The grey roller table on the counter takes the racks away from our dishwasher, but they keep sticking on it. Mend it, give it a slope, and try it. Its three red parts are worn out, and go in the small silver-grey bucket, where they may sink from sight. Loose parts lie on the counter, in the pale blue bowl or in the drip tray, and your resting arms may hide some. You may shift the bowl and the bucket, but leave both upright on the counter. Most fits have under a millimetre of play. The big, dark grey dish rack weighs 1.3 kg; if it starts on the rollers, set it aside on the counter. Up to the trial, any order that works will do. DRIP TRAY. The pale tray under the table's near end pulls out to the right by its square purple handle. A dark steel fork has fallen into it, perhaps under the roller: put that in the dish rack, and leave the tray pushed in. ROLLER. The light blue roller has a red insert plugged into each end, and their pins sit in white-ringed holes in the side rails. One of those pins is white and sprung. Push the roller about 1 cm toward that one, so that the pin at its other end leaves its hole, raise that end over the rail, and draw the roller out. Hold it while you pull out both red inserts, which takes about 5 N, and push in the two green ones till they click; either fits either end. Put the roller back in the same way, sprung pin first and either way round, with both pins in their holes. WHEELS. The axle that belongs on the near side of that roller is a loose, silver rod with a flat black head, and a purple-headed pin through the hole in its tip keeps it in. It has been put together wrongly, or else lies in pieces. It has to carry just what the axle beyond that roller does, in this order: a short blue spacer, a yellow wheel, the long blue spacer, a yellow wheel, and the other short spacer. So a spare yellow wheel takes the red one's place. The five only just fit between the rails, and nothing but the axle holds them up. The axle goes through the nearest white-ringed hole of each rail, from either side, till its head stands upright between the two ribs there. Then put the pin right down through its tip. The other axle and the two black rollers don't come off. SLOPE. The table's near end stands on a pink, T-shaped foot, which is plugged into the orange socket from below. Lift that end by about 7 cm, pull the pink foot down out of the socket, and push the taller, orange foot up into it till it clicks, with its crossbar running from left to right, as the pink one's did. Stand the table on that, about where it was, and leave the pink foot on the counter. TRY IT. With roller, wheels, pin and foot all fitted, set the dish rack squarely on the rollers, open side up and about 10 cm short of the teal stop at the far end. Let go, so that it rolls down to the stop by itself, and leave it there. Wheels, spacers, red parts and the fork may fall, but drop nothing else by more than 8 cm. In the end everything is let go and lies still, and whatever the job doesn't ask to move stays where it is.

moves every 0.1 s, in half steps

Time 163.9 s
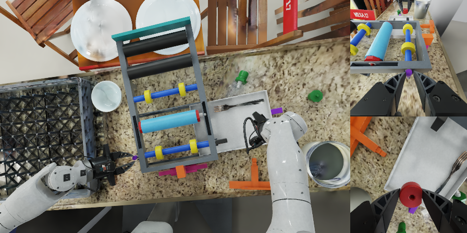C583 R554750241499600499437500577046e544646173 L431746209569572512518498402028e328679150

R574404525502520498490 L409456513499500512500
R596428499502524498490 L386462528501496514500
R610450478502524498490 L378468527501496516500
R614476452500524500490 L374472527499494518500
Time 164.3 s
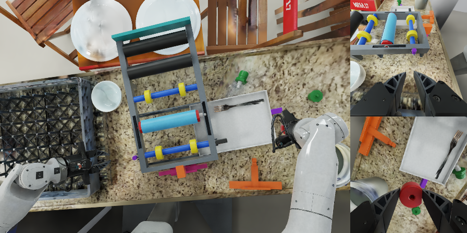C583 R573737239499600499450500586046e548646168 L407740212560579510518498402028e326683139

R612488444502522498490 L376472527499494518500
R607496434500522500490 L378474525499496518500
R603498429500524500490e548526449 L378474525499498518500
R582500416502528500490e547516427 L378472525499498518500
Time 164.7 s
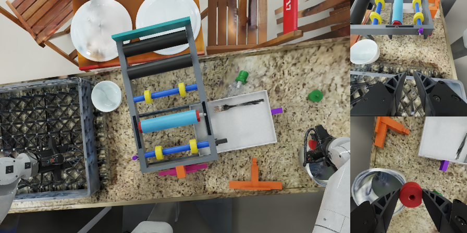C583 R595736225501600499465501593046e555649159 L381736216548587508519498402028e326684136

R559502404502532502490 L378472523499498518500
R522524417500524502490 L380472523501500516500
R497546438500518500490 L378474523501498518500
R488548467500508502490 L376474521497498518500
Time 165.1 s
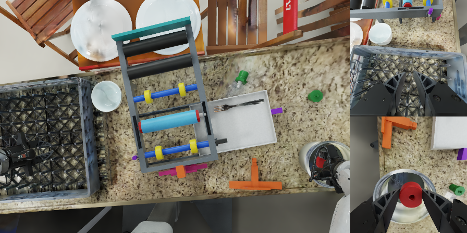C583 R600740211501600500480500598046e560648147 L359731221538592512521505402028e326684136

R495538488 L375480507485502519500e520366528
R498520498 L341470511482506525500e531330548
R498508498 L290454521482506533500e543302567
L251448526481506539500e554284584
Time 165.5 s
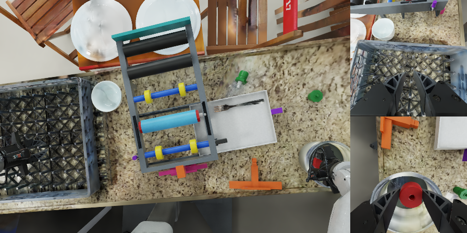C583 R599745210500600500480500598046e561650147 L352731222534593516522508403028e326684135

L240446521473502538500e565268605
L248446520469506540500e572258617
L267444511465504534500e579250628
L291446507462506531500e579250630
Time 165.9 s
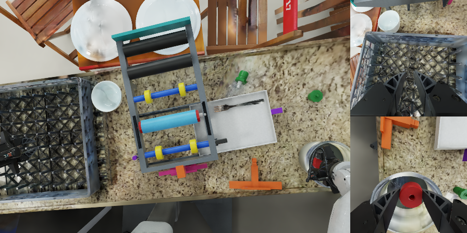C583 R599745210500600500480500598046e561650147 L344731224530593520524513404028e326684134

L291446507462506531500e579250630
L291446507462506531500e579250630
L291446507462506531500e579250630
L291446507462506531500e579250628
L291446507462506531500e579250628
L291446507462506531500e579250628
L291446507462506531500e579250628
L291446507462506531500e579250628
L289446507462506531500e579250628
L289446507462506531500e579250628
L289446507462506531500e579250628
L289446507462506531500e579250628
L289446507462506531500e579250628
L289446507462506531500e579250628
L289446507462506531500e579250628
L289446507462506531500e579250628
L289446507462506531500e579250628
L289446507462506531500e579250628
L289446507462506531500e579250628
L289446507462506531500e579250628
L289446507462506531500e579250628
L289446507462506531500e579250628
L289446507462506531500e579250628
L289446507462506531500e579250628
L502502502500502500500e500500502
L510506507500506500500e501496510
L517512513498510502500e500492522
L523520518496516504500e502486534
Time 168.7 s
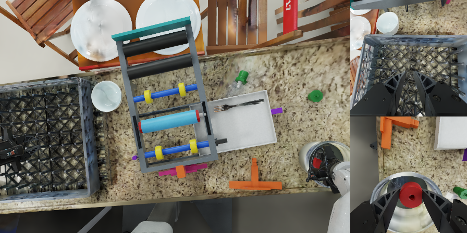C583 R599745210500600500480500598046e561650147 L346732227530594518518513402028e326683137

L529524520494520506500e505480542
L528524524494522506500e507472547
L524520528495526508500e510462549
L516514527497526512500e514454549
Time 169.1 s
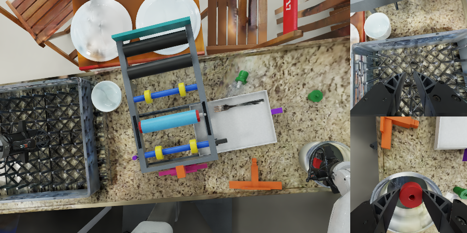C583 R599745210500600500480500598046e561650147 L352738231528595509500509400028e328677147

L506508525497524516500e519448547
L492504522497522520500e523442544
L477498518496520522500e527436540
L461488515496516522500e530432534
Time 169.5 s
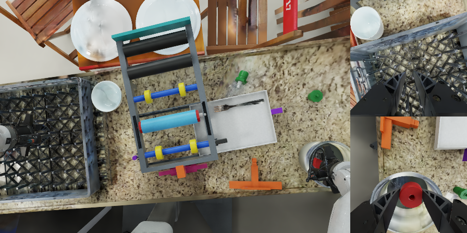C583 R599745210500600500480500598046e561650147 L350739235517599502482505402028e332665155

L445474514498512524500e534430527
L433464511498508526500e535430517
L427454507500506524500e535434509
L424448502502502522500e534436500
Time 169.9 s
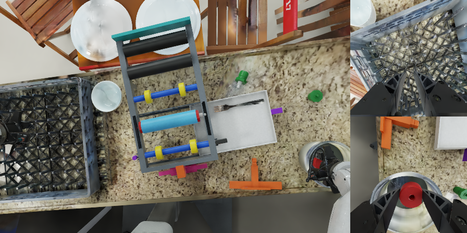C583 R599745210500600500480500598046e561650147 L337733237501600501475501403028e339652159

L424444498502500522500e532442494
L430442497503498520500e531450492
L442448496505498516500e525460490
L454460495503498512500e519470489
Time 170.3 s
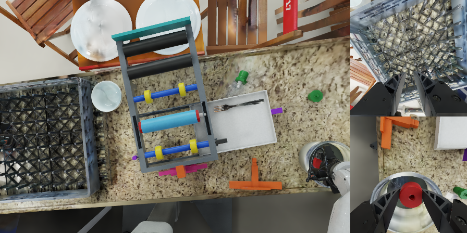C583 R599745210500600500480500598046e561650147 L324723236489599503476500403028e345643158

L472474494502498506500e510482495
L488488497e504492496
L496496498
hold
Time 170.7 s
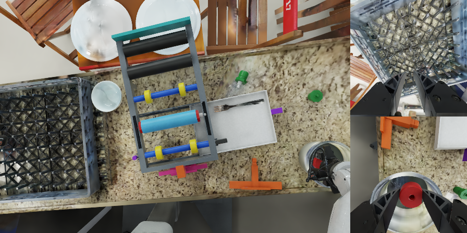C583 R599745210500600500480500598046e561650147 L322720236487599503476500403028e346641157

hold
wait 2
R500500500500500500514
R500500500500500500514
R500478500500500500512
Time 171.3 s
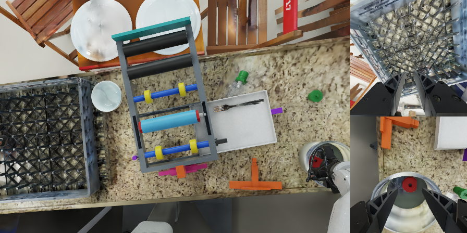C583 R599745210500600500480500598057e561649147 L322720235487599503476500403028e346641157

R500458500
R468444528502500496500
R436444554502500494500
R406454573500498494500
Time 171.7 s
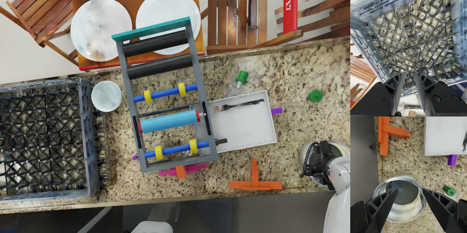C583 R591735217502600501482499598058e556644149 L322720235487599503476500403028e346641157

R400470579501498492500
R394484581501498492500
R394490581501498492500
R394498581501498490500
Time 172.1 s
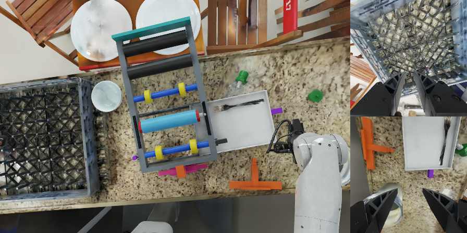C583 R570731233508600502483500599058e547639160 L322720235487599503476500403028e346641157

R392502580501498490500
R392518578501496492500
R398530579501496492500
R407556569501498492500
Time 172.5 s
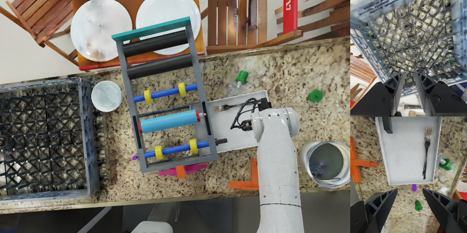C583 R552735247513599502483500599058e537640173 L322720235487599503476500403028e346641157

R413572566500498494500
R428578551498498496500
R439576546500500494500
R458556531
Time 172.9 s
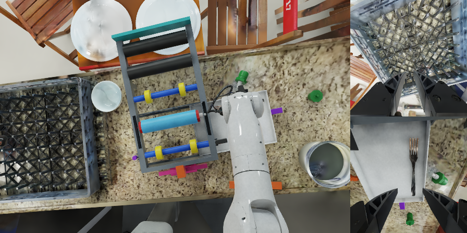C583 R536751260518598503484500599058e526649188 L322720235487599503476500403028e346641157

R468536520
R485514511
R492504503
R496498502
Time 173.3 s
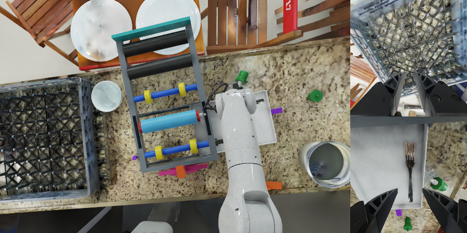C583 R534755261519598503483500599058e524652191 L322720235487599503476500403028e346641157

R496498502
R496500502
R496500502
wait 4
R498516500500496500465
R498534500500494500465
